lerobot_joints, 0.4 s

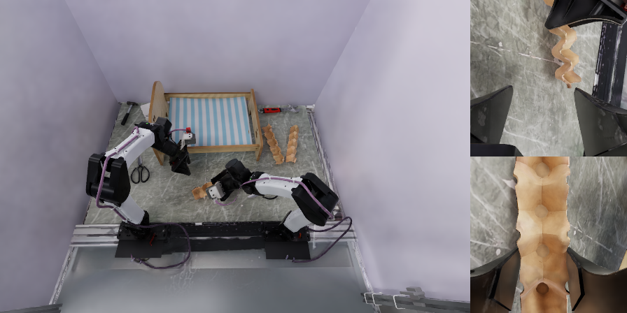R joints 51 86 38 1 -22 -74, 204 3 56, 10 73 -68, 69 44 58, 51. L joints -13 94 70 -62 52 54, 247 129 134, -14 -79 -60, -90 -15 41, 76. Camera -193 -20 974, 51 -5 -86, 0 -100 6
{"right_j1.pos": 51.0, "right_j2.pos": 85.6, "right_j3.pos": 37.8, "right_j4.pos": 0.6, "right_j5.pos": -22.4, "right_j6.pos": -73.9, "right_grip.pos": 59, "left_j1.pos": -12.7, "left_j2.pos": 94.4, "left_j3.pos": 69.9, "left_j4.pos": -62.1, "left_j5.pos": 52.5, "left_j6.pos": 54.3, "left_grip.pos": 88}

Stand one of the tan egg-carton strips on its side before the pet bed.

{"right_j1.pos": 53.8, "right_j2.pos": 82.9, "right_j3.pos": 32.5, "right_j4.pos": 14.9, "right_j5.pos": -14.2, "right_j6.pos": -69.8, "right_grip.pos": 56, "left_j1.pos": -15.5, "left_j2.pos": 99.5, "left_j3.pos": 73.7, "left_j4.pos": -64.1, "left_j5.pos": 56.3, "left_j6.pos": 56.3, "left_grip.pos": 88}
